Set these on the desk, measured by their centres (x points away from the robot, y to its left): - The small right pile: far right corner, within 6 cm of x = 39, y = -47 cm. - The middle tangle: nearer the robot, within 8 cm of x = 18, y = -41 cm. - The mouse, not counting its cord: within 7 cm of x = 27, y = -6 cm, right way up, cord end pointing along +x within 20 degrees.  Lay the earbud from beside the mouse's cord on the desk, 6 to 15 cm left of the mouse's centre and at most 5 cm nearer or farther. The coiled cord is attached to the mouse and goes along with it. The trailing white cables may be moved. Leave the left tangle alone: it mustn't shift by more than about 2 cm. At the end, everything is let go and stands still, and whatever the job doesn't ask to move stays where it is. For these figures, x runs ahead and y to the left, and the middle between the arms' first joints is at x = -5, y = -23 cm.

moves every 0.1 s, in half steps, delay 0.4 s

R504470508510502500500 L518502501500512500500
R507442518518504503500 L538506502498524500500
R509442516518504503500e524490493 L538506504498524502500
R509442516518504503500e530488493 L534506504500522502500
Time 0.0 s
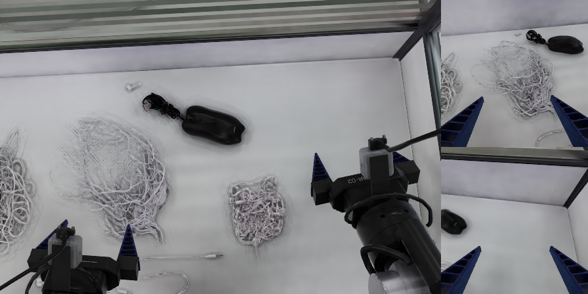C579 R553729294482557580598502521104e574687173 L449733263509559580600497491103e440668145

R505436516520504501500 L534508502500522500500
R507428520522504503500 L536508502500524500500
R505452512516504503500e516494497 L524504503500516502500
R509452512516504501500e518494499 L524504503500516502500
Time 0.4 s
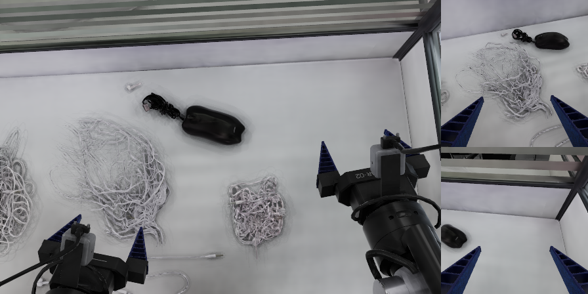C579 R555719297483547586598502518104e576686172 L456734263520560578597498477103e432669148

R503442514518502501500 L532506502498520500500
R507430520522504503500 L534506502498524502500
R507452514516504503500 L524504501500516502500
R507452512514504501500 L524506501500516502500
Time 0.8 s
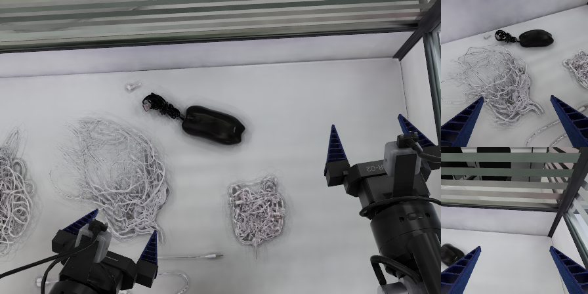C579 R557707301486535593599501515104e578685171 L462735264530560574593498464103e423670153

R509438518520506501500e506502508 L532508500498522500500
R511426523524506503500e507504512 L534506504500524502500
R501452512514500501500 L522506503500516502500
R505452512514502501500 L534508502498520502500
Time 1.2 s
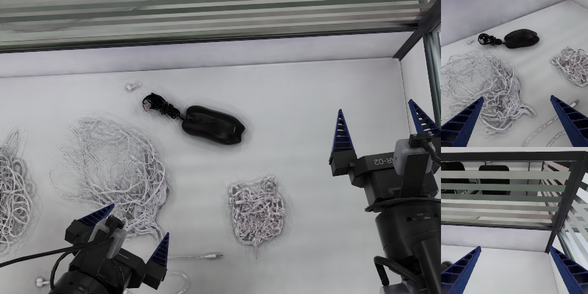C579 R558696304487523596599500513104e577685171 L468736264540561569587498451103e416671159

R509442516518504501500 L548510500498532502500
R506460510512504503500 L556508505500538502500
R502486502 L552510505502538504500
Re518496503 L554510505500536502500
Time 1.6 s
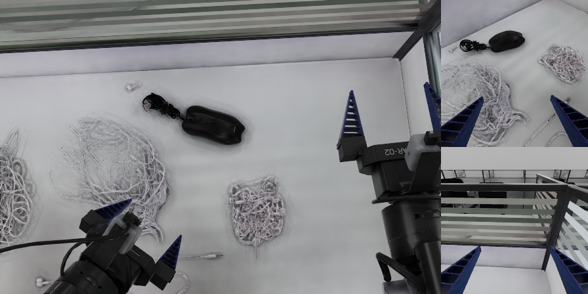C579 R560684307490510599600500510104e578686173 L475737264549561562579498439103e409672168

Re522496503 L554512505500536502500
R496500500 L554510505502538504500
L550512504500536504500
L528508505500520502500
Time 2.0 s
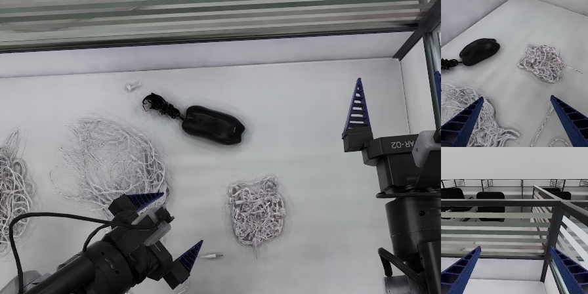C579 R561678309492504600600501508104e576687174 L486738265563562547561498421103e402674185

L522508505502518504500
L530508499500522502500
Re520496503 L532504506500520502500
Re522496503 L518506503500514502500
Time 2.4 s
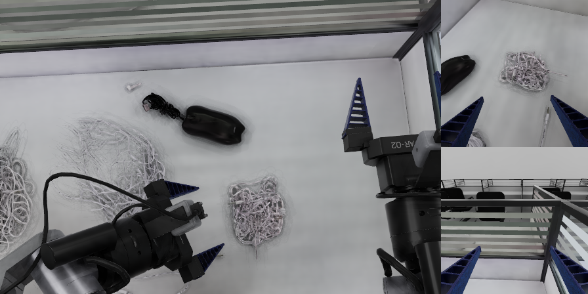C579 R561678309492504600600500508104e578686174 L497740265572563530540499408103e400675203

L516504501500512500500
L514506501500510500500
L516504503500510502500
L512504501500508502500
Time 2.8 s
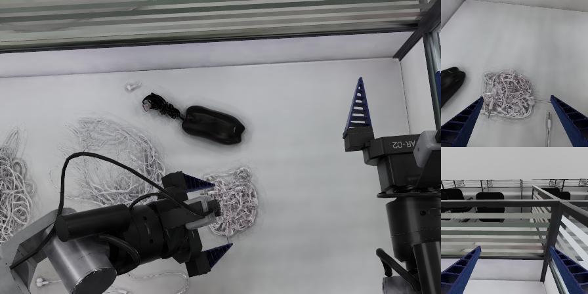C579 R561678309492504600600501508104e580686175 L503741266574564520527500404103e402675212

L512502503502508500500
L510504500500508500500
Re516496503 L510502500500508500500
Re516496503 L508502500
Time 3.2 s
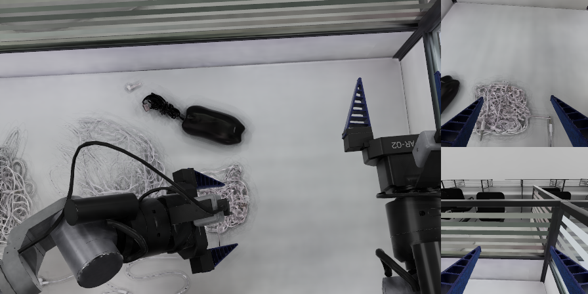C579 R561678309492504600600500508104e581686175 L506742266575564515519500402103e404676217

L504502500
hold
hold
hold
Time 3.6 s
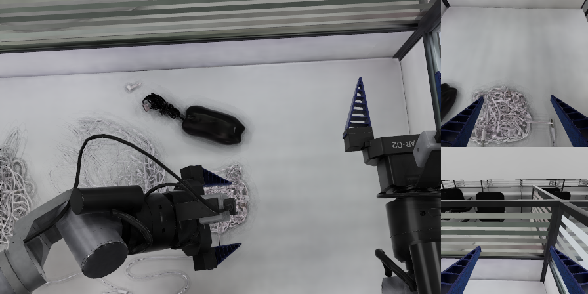C579 R561678309492504600600501508104e582686175 L508742266576564511514500401103e405676220

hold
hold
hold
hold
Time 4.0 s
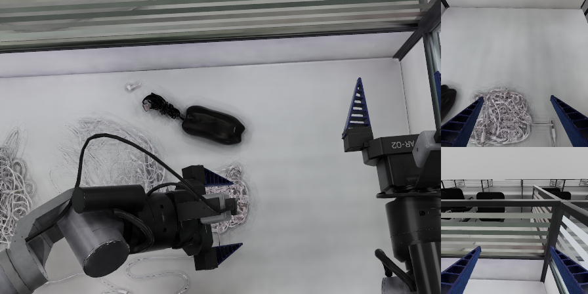C579 R561678309492504600600500508104e583685175 L508742266576564511514500401103e405676221

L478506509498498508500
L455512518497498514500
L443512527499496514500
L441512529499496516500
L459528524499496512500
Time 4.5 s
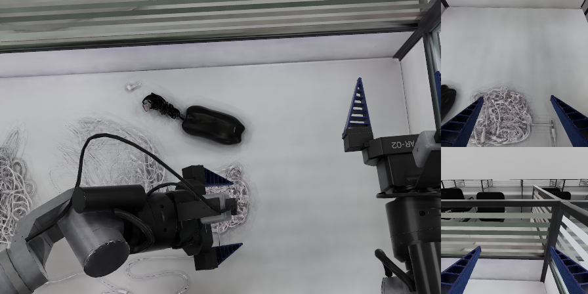C579 R561678309492504600600500508104e583685175 L507743266576565510514500401103e405676221

L479540521500496508500
L500546508
L512544505
L510530502
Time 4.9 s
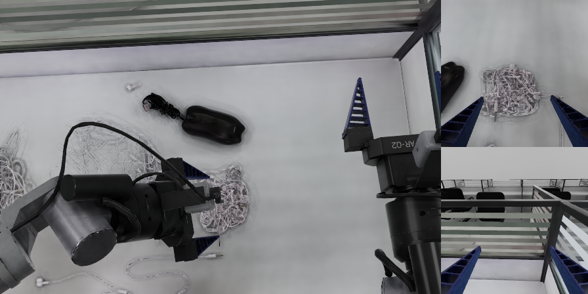C579 R561678309492504600600500508104e583685175 L497746270568572511516500401103e404673222

L504518502
L502508502502500500460
L502502502502500500460
L500500500500500500460
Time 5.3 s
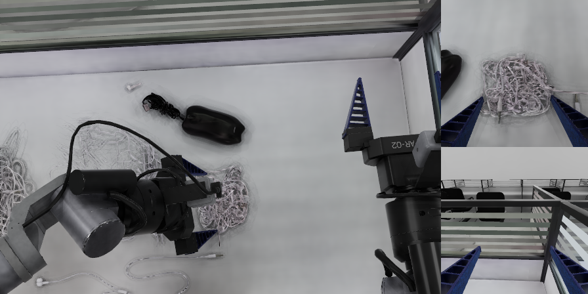C579 R561678309492504600600500508104e583685175 L497755272566574511517499401103e407676223

L502500498500500500460
L502500500500500500460
L502500500500500498460
L500476498
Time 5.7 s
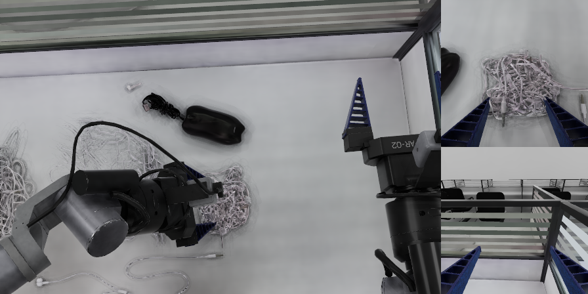C579 R561678309492504600600500508104e583685175 L497756273566575512517500401079e408677223

L498454500
L500450504
L502458504
L500476504
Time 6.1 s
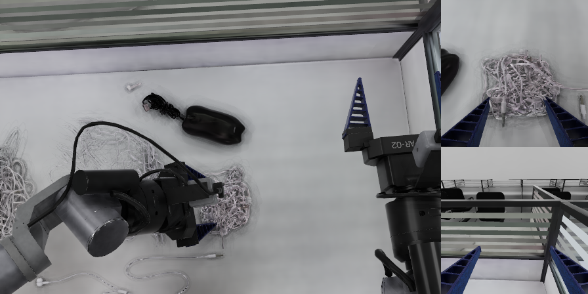C579 R561678309492504600600500508104e583685175 L498756272566574511517500401079e408677223

L500490504
L498498504
L498498504
L498498504
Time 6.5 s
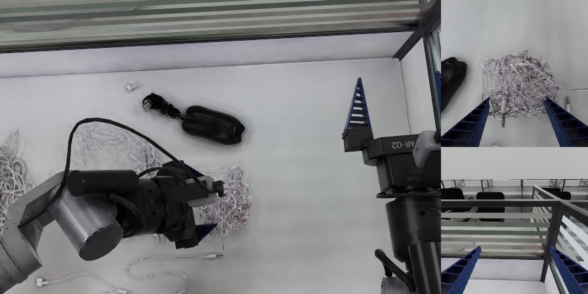C579 R561678309492504600600500508104e583685175 L498748272566574511517500401079e405674223

L498498504
hold
hold
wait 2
L523500515500496498490
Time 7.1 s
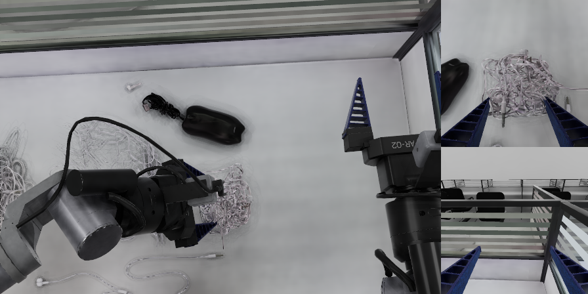C579 R561678309492504600600500508104e583685175 L498747272566574512517500401079e406674224

L545500530500492496490
L558496537500490492490
L556498537502490492490
L558500537502490492490
L558500537500488492490
L556498539502488492490
L558498537502490492490
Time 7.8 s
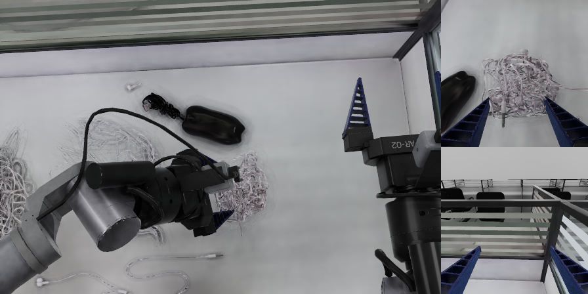C579 R561678309492504600600500508104e583685175 L506747278568572516523500403079e412678226

L558500537502490494490
L558498539502488494490
L558498537502488492490
L556498537502490492490
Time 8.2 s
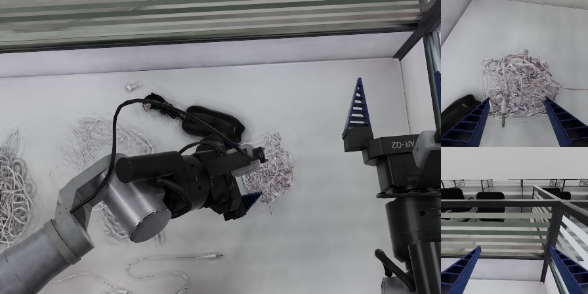C579 R561678309492504600600500508104e583685175 L518747286570568522530500405079e421683229

L556500537502490492490
L556500539502488492490
L556500537502488494490
L556498537502488494490
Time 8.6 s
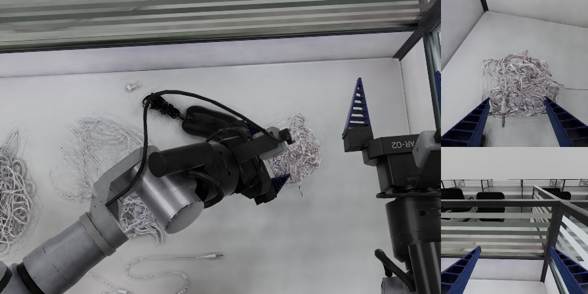C579 R561678309492504600600500508104e583685175 L530746294571564529537500407079e433687231

L558504537502490492490e553488527
L554510535502490492490e553484531
L537530522502494498490
L525544511
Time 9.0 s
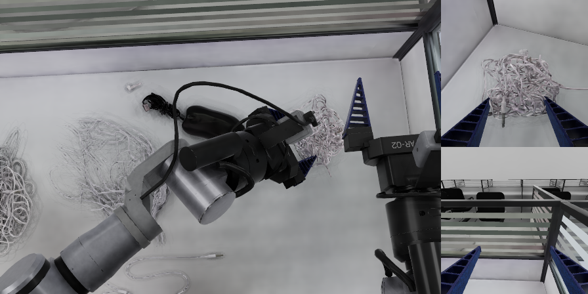C579 R561678309492504600600500508104e583685175 L542746302571560536545501411079e445688234

L510538504
L502522500
L504508498500500498521
L504502498500500498521e498494508
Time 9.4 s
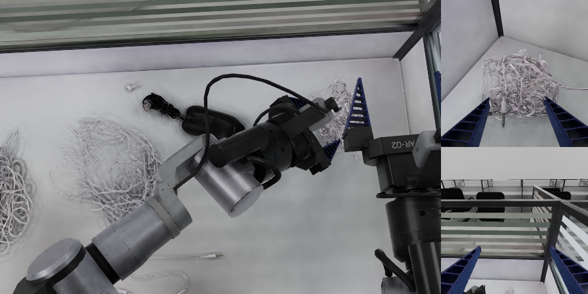C579 R561678309492504600600500508104e583685175 L551750308572556541550500414079e455686238

L504500496500500500517e496496508
hold
hold
hold
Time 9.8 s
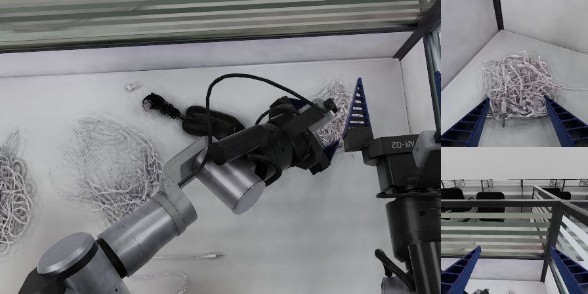C579 R561678309492504600600500508104e583685175 L552753309572556542551499414089e458685239

hold
L488468491
L475436483
L475428487
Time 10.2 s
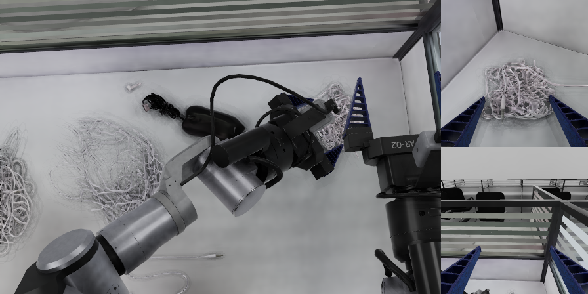C579 R561678309492504600600500508104e583685175 L552754309571556542551500414099e456684240

L481438487
L490466494e472496503
L496490498e486494507
hold
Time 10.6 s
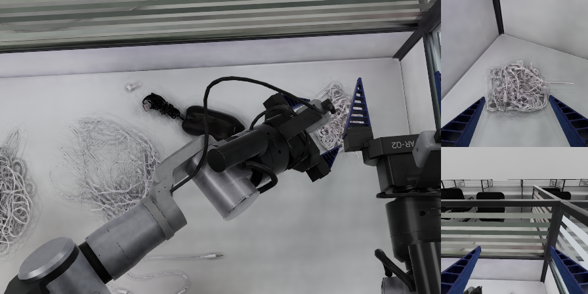C579 R561678309492504600600500508104e583685175 L548746307571557542551500414099e451686238

hold
hold
hold
L472500493500494504500
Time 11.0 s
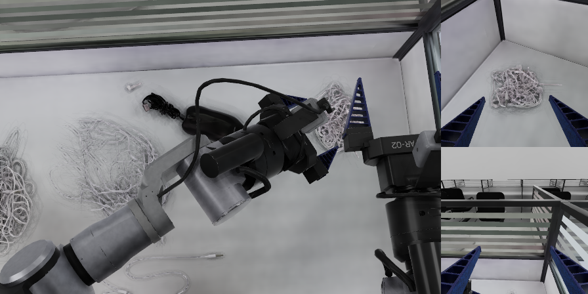C579 R561678309492504600600500508104e583685175 L546740305571556542551499414099e445687237

L447502483496488508500
L435504477494486508500
L437498479494486508500
L435500477494486508500
L437498479494486506500
L435502477494486506500e461500472
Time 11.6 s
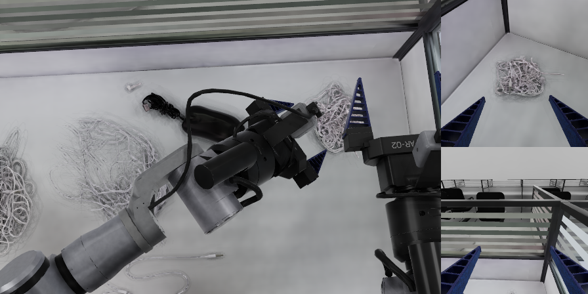C579 R561678309492504600600500508104e583685175 L539741303567560545555500417099e441688233

L435500479494486508500e461498474
L435502475492488508500
L437498477492486506500
L433500481494484508500
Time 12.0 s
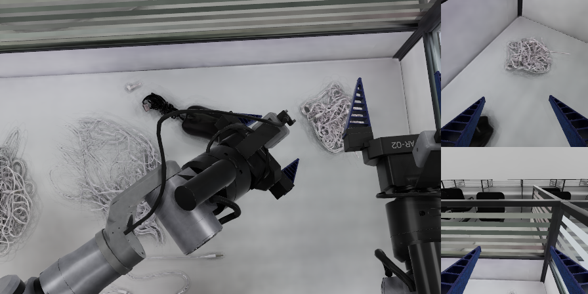C579 R561678309492504600600500508104e583685175 L526741299558565548564500423099e434690226

L435500479494486508500
L433502477492486508500
L433502479492486506500
L435500479492486506500
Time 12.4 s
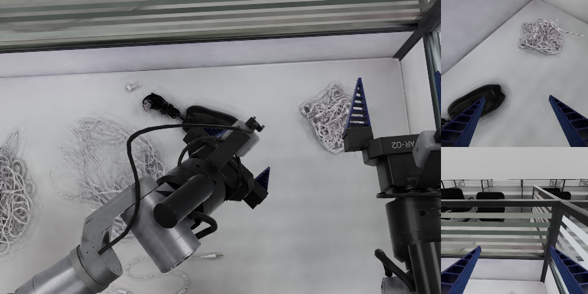C579 R561678309492504600600500508104e583685175 L512741294550571550571500430099e427690220

L433502479492486506500
L435500479492486506500e480496465
L433502477492486508500e482494465
L435500477492486506500
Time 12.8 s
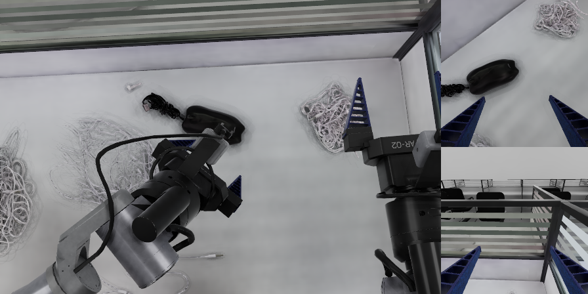C579 R561678309492504600600500508104e583685175 L498741290541576550578500437099e421689214

L435502479492486506500
L461500488494490504500
L467500488496492502500
L463500486496492502500
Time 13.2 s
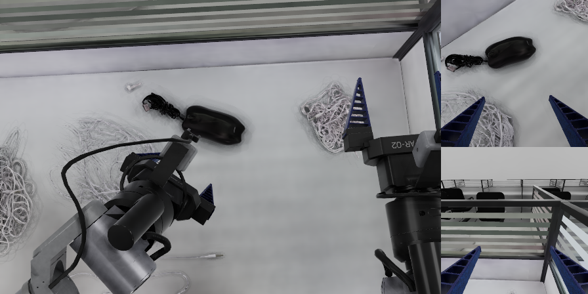C579 R561678309492504600600500508104e583685175 L484741285532581549584500445099e416687208

L461502486494492504500
L474502493496494502500
L478502495498494502500
L478502493496494500500
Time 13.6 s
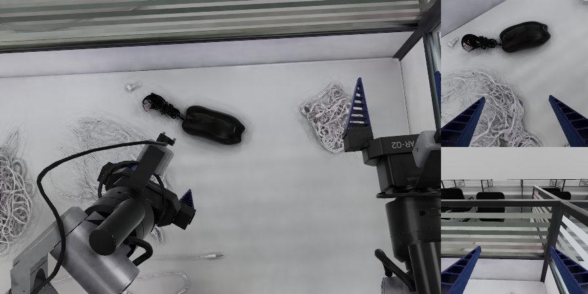C579 R561678309492504600600500508104e583685175 L475741282527584548587500451099e412685205

L480500493
L482500495498496502500
L488500495
L488500495
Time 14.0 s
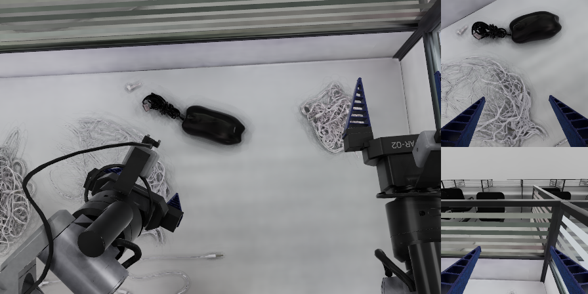C579 R561678309492504600600500508104e583685175 L470742280524585547589500455099e410683203

L486500495498498502500
L486500495498496502500
L490500498
L494502500
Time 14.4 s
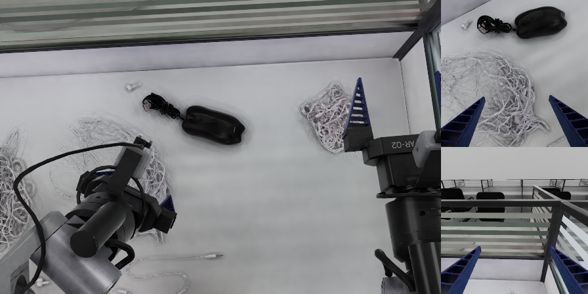C579 R561678309492504600600500508104e583685175 L467742279522586546590500457099e408682202

hold
hold
hold
hold
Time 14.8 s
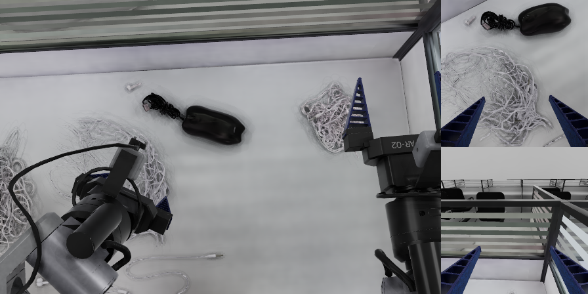C579 R561678309492504600600500508104e583685175 L466742279521586546591500458099e408682201

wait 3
L502518504
L504536508
L508546506
L510548508
L510542508
L508536508
L506524506
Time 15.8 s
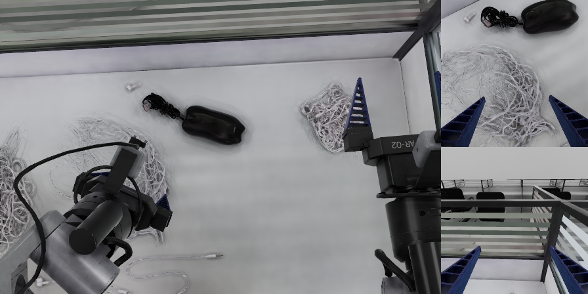C579 R561678309492504600600500508104e583685175 L465746280520586546591501459099e409683201

L506516504
L506506502500500498460
L504502500500500498460
L504500500500500500460
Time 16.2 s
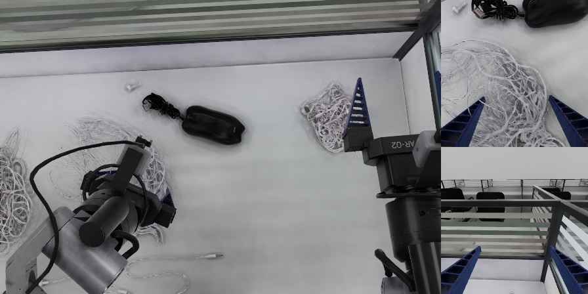C579 R561678309492504600600500508104e583685175 L466755282520587546591500459099e412685202

L502502498498500500460
L502500498498500500460
L502500500500500500460
L502500500500502500460
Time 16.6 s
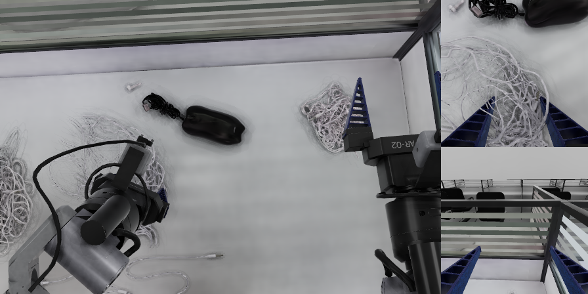C579 R561678309492504600600500508104e583685175 L466756282521586546591500459065e412685202

L504470500
L502440500
L502432508
L500442506
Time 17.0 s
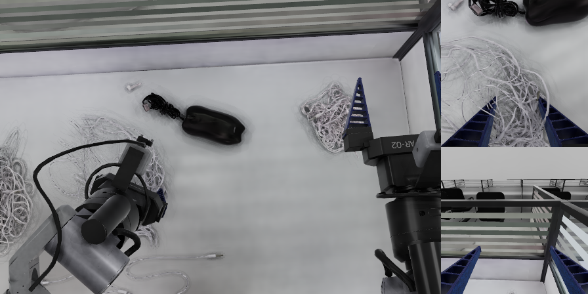C579 R561678309492504600600500508104e583685175 L466756282520587545591500459062e412685202

L500468504
L500488504e504504496
Le506504494
hold
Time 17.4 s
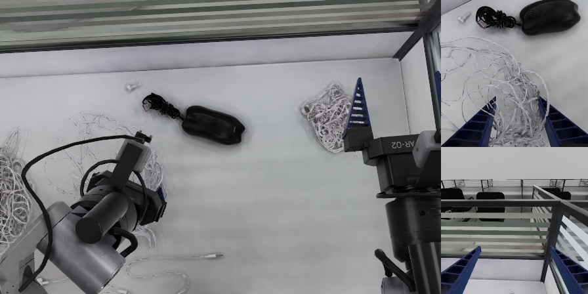C579 R561678309492504600600500508104e583685175 L467746282521587544591500458062e410684204

hold
hold
L526500491500508500490
L553502483500518500490
